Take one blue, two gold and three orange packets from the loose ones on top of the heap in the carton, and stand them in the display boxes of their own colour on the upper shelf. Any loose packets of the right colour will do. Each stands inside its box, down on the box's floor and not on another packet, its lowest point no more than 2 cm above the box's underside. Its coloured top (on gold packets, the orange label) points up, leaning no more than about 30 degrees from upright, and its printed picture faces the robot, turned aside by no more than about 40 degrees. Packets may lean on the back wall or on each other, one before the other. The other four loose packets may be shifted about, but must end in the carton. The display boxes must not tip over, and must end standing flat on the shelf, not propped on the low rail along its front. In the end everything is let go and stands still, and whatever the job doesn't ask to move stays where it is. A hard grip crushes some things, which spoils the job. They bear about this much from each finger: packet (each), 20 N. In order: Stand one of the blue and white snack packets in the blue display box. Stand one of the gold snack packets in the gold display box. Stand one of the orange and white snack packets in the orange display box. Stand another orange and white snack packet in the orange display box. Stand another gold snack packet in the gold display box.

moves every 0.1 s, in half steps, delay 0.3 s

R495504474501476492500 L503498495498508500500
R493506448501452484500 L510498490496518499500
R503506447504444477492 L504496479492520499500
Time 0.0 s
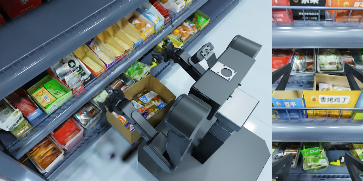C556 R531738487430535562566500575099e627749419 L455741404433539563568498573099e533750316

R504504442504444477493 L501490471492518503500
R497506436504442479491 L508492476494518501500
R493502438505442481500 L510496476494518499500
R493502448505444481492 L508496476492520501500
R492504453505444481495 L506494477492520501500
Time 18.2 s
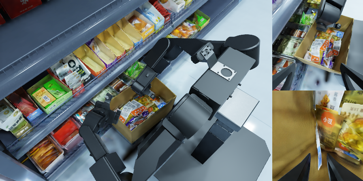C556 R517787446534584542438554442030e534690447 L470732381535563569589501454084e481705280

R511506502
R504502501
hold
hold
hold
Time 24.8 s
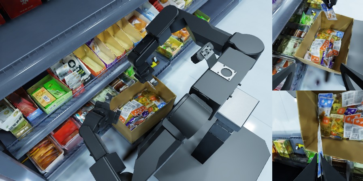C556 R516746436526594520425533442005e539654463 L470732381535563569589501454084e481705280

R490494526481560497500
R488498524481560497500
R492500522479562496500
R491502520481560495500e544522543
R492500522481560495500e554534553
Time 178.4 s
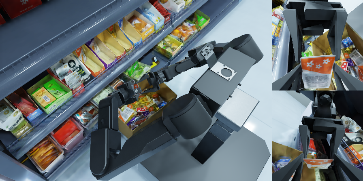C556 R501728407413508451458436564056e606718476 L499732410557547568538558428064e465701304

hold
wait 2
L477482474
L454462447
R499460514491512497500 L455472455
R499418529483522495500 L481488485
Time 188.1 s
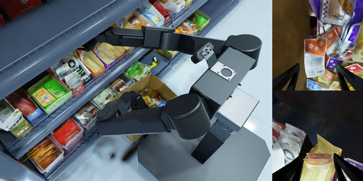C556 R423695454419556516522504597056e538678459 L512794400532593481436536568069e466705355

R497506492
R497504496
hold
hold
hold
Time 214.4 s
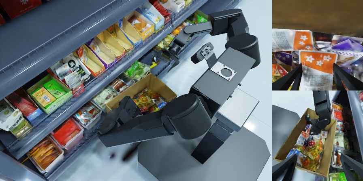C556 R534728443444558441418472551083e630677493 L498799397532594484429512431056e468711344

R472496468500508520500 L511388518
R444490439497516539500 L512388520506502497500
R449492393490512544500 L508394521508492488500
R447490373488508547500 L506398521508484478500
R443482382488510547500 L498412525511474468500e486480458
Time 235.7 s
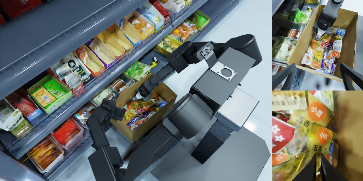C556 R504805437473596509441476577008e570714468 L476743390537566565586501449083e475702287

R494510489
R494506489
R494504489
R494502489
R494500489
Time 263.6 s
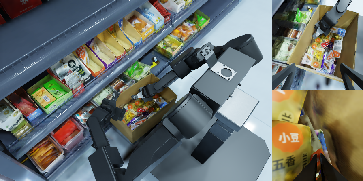C556 R508811445471591528467463587007e576722464 L476743390537566565586501449084e475702287

R503494493495498497500
R505492491493498497500
R506492487493498497500
R504490479493498495500
R506488477493498495500
R504488477491498495500
R504490477491498495500
R504488475491498497500
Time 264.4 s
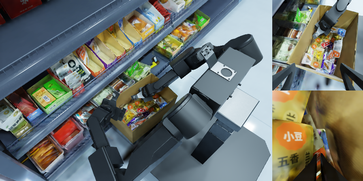C556 R509811444474593526466466588006e575721464 L476743390537566565586501449084e475702287

R504488475493498497500
R502490479494498499500
R501494486
R500494488
R500494488
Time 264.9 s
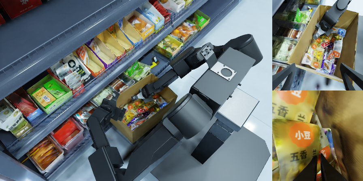C556 R510810441478595522466471589006e575721465 L476743390537566565586501449084e475702287

R500494490
R502494487
R500494490
R500494490
R500496490
R499496492
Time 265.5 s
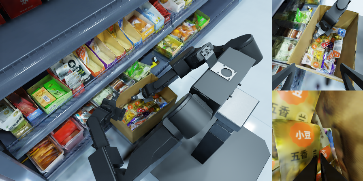C556 R510810441478595522466472590006e575721465 L476743390537566565586501449084e475702287

R499492492
R499488494498498498500
R497486494495498497500
R494484499
R491480504
R492480503498500500500
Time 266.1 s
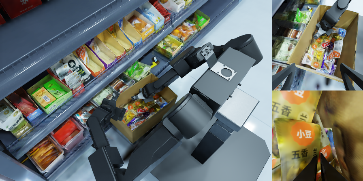C556 R511809440479596520465474590006e576721465 L476743390537566565586501449084e475702287

R492482503
R493484505498502498500
R494486511
R492484514502502500500
R492482512500502500500
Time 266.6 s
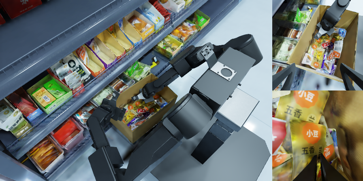C556 R511807437481597516463478590006e576720466 L476743390537566565586501449084e475702287

R492480512
R491480516502504500500
R491480518
R490484522
R490488522
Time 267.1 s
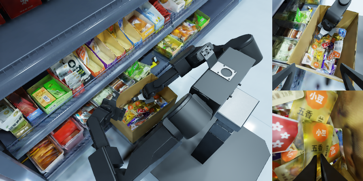C556 R512805433484598512462482591006e576720466 L476743390537566565586501449084e475702287

R492492522
R491492520
R500500500500500500500
hold
R497498507
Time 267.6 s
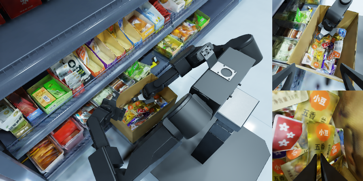C556 R512804432485598512462483591006e576720466 L476743390537566565586501449084e475702287

R496498513
R497498515
R497498515
R494498513
R496498513
R498500511
R499502508
R499502506
R499500506
hold
R497502507
R494506511
R493508516
R495510517
R494510513
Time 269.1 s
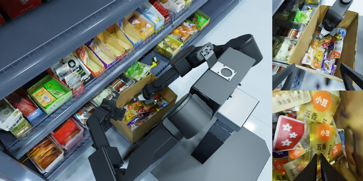C556 R512804431484598511461483591006e576720466 L476743390537566565586501449084e475702287

R493510507
R495512505
R494512499
R495512497
R500500500
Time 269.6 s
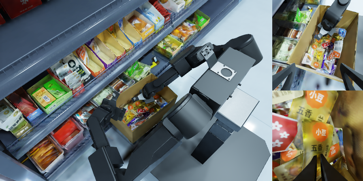C556 R512806434485598512462483591006e576720466 L476743390537566565586501449084e475702287

R500500500
R502498498
R502498498
R502496498
R502496500
hold
R498500500500498502500
R494502501502496502500
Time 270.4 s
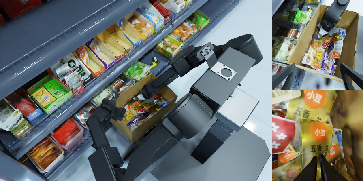C556 R512807435484598512462483591006e575720466 L476743390537566565586501449084e475702287

R493504505503494504500
R487502504503494504500
R489504506505494503500
R486506513507494503500
R484508511507494503500
R484506511509494503500
R485506509507494503500
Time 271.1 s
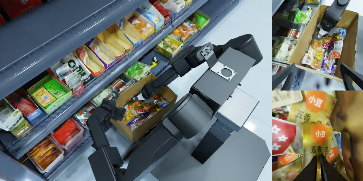C556 R510807434481598512460481590006e575720466 L476743390537566565586501449084e475702287

R485506507507494503500
R483506509507494503500
R483506507507494503500
R489506506505496503500
R492504503
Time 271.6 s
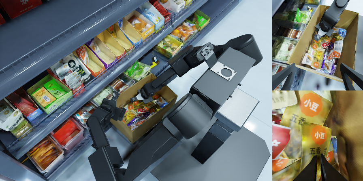C556 R508807436478597514457477587006e573719465 L476743390537566565586501449084e475702287

R496502503
R496502503
R500500500500500500500
hold
hold
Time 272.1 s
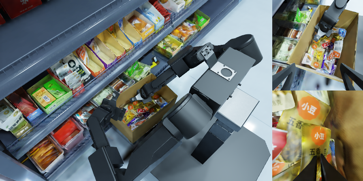C556 R506808436476596515456476586006e572719465 L476743390537566565586501449084e475702287

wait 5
R496502503505498503500
R495504505509494505500
R492506503511492504500
R491506504511494506500
R494482503507496503500
R504456499
R512416500492498501500
R522390498484496503500
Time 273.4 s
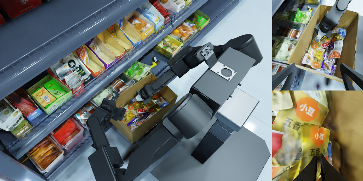C556 R505808438472594521454468583006e572718465 L476743390537566565586501449084e475702287

R533380504480496502500
R531378501480494503500
R528376495479494506500 L522514520491516518495
R532376494477494506500 L544530543480530536495
R535378504476492512500 L569522571484540537495
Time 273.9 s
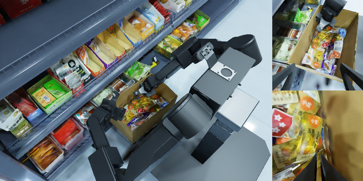C556 R511790439475596513452475584006e580710476 L476743390537566565586501449084e474703288

R539378511475492517500 L581520579486544537495
R546384520470492526527 L575526566483540540495
R545384525467492534527 L571524567483540540495
R557392533466494538540 L575526568483542540495
R555394537465494543529 L571528571481542540495
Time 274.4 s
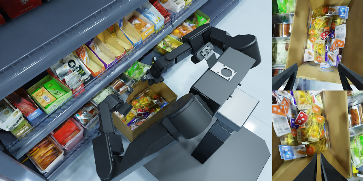C556 R521764440468594490448491585011e598696488 L485753398525588541570513430075e470708304

R559398536463494541540 L571544571480540536495
R560402538465494541530 L562562574480536536495e507500651
R537442528482498524518 L548578563483524527495e512498626
R518488519497504505505 L528580552486518523495
R501504492 L515588540490508512495
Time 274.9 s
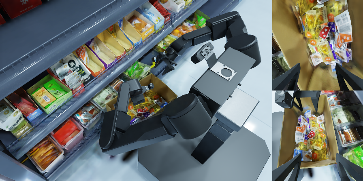C556 R533737446440568458442499581072e628681492 L500762413500598519536518409065e469715334

R500502490 L514596534493504505495
R499500492 L511598527494500499495
R501500492 L514604520493498497495e536522544
R499500494 L510602523494498499495
L508602523494500501495
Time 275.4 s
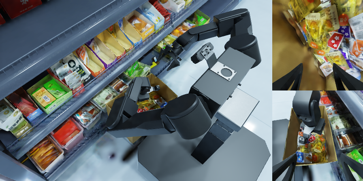C556 R536732450435562455442499581083e637676491 L505781426488598515522517404055e475717355

L508564513494498501495
L506530497494498501495
L505510495498498498495
L503508495498500498495
L503508495498500498495
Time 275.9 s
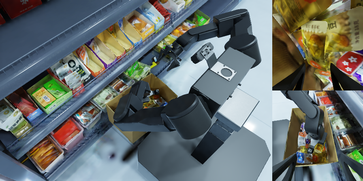C556 R536732449435561454442499581083e637677491 L506800432488598513522516404045e482720364

L503506495498500500495
L504504497498500500495
L506504499
L506504499
L506502501
